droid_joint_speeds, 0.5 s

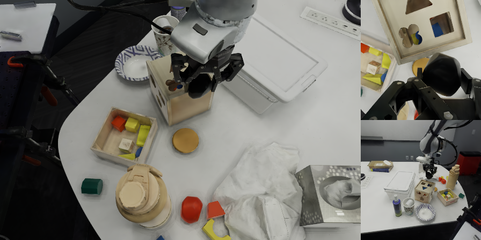R joints 17 37 -20 -111 20 139 71, 589 -23 184, -10 2 -99, 99 4 -10, 57. Camera 530 -327 612, 2 46 -89, 100 -6 0

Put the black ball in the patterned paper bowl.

[0.24, -0.19, 0.01, -0.34, 0.01, 0.20, 0.27, 0.80]
